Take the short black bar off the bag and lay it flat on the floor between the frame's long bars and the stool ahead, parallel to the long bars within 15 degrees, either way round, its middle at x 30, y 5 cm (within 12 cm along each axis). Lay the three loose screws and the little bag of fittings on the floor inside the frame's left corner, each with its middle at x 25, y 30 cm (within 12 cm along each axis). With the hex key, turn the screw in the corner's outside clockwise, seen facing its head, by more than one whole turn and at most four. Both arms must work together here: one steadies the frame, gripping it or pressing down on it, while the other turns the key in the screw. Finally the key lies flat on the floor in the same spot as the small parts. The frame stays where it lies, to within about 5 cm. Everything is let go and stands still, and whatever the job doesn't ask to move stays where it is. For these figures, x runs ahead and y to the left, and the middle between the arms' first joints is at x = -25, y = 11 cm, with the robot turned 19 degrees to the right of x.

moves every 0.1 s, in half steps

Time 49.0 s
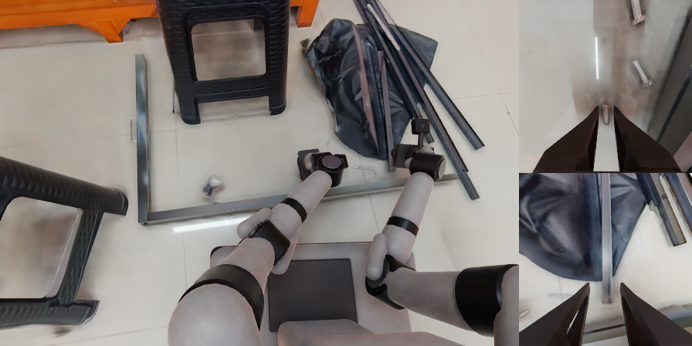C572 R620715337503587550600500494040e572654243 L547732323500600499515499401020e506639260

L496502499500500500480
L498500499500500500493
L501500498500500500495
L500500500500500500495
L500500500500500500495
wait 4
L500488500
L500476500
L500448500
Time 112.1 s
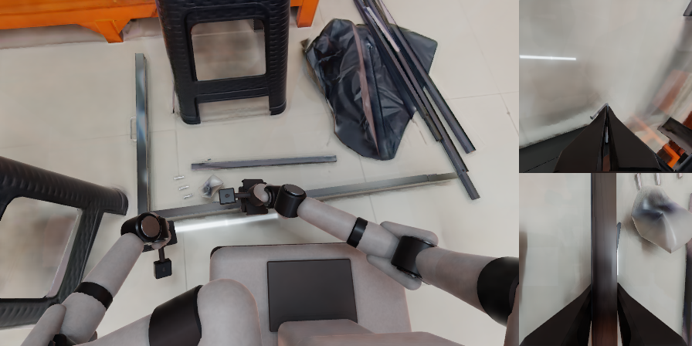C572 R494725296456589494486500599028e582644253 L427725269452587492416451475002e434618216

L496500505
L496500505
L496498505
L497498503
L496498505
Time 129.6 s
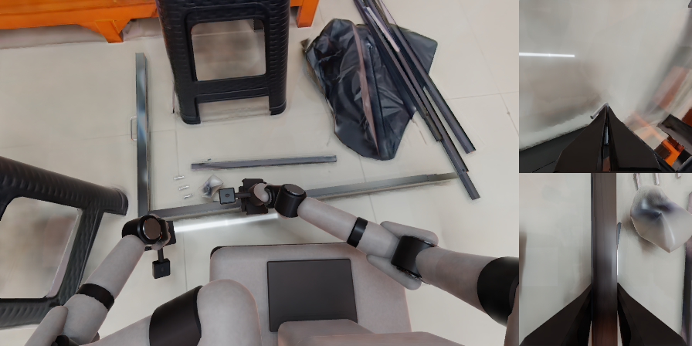C572 R494725297456589494486500599028e582644253 L426726270450586495417450476002e434619216

hold
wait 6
L501500503
L503502505
L505502504
L504500506
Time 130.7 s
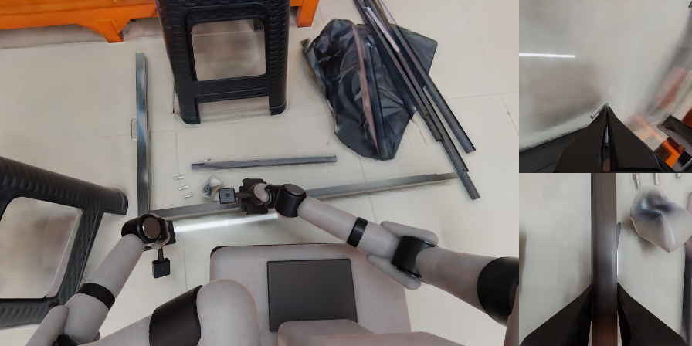C572 R494725297456589494486500599028e582644253 L426727270450587494417450476002e434620216

L501500503
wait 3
L501500504
L500500506
L498498506496504499498
L496498505494508498498
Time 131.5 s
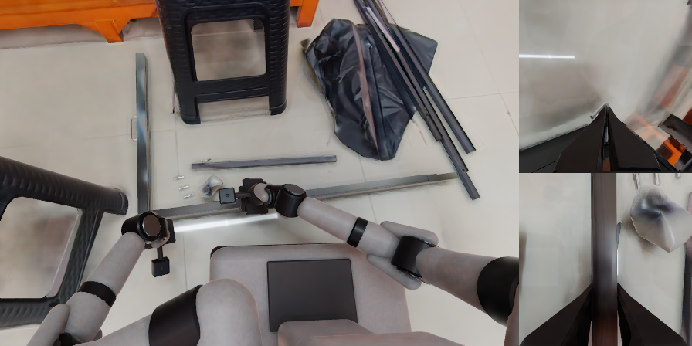C572 R494725297456589494486500599028e582644253 L426726271450586494416450478002e435621217

L494496506494510500498
L494496506494510500498
L494496506494510498498
L494496506494510498498
L496496505496506499498
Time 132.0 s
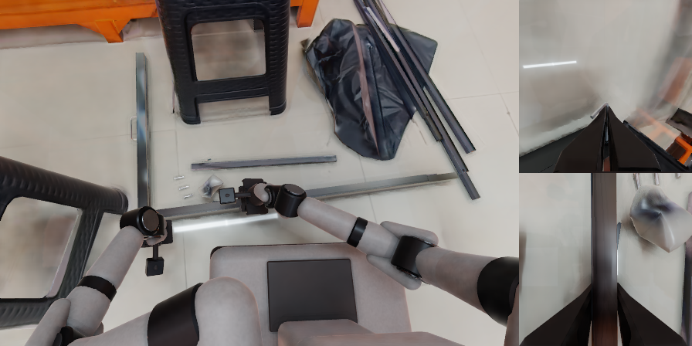C572 R494725297456589494486500599028e582644253 L425726271450586493414450488002e435621218

L498498506
hold
hold
L501502503506496502498
L502502501510494501498
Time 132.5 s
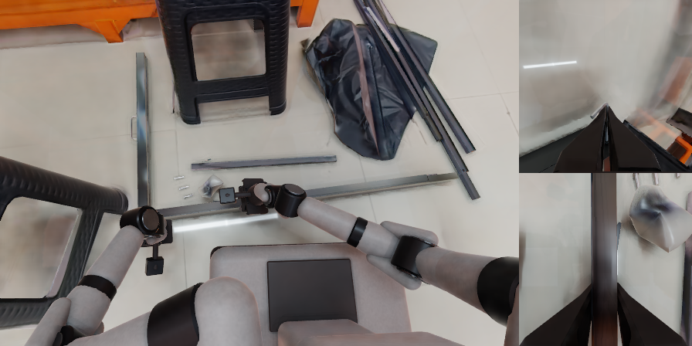C572 R494725297456589494487500599028e582644253 L425726272450587494414450488002e435621218

L504504499514490503498
L505504497512490502498
L506502496510490501498
L506502496510492501498
L504502495506494500498
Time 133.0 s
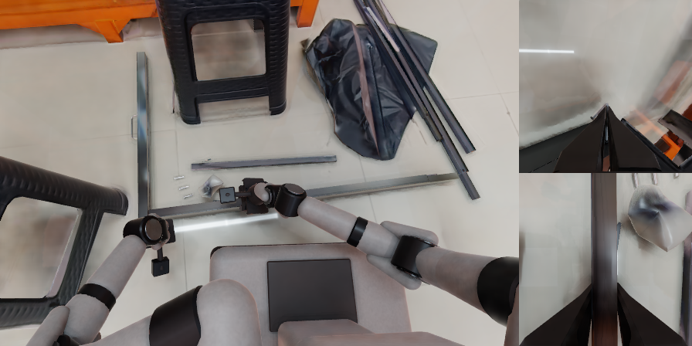C572 R494725297456589494487500599028e582644253 L426727273449586499416450477002e434620216

L501500496
L501500496
L500500494
L500500494
L499500496
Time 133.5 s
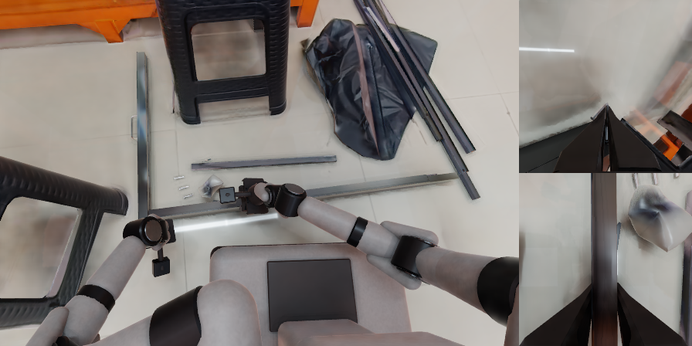C572 R494725297456589494487500599028e582644253 L426727273449586500417451476002e434620215

hold
hold
L502498488494496500498
L505496480488494498498
L507496479485492495498
L508494482485492495498
